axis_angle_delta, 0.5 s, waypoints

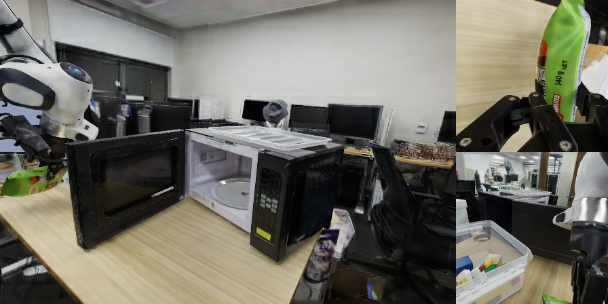R 338 234 116, -12 52 -84, -17 83 54, 37. Camera 141 -573 363, 79 56 -23, 59 -81 6

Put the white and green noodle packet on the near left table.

position: 0.6 1.1 -2.3; rotation: 0.98 -0.05 0.21 1.8; gripper: 3.7
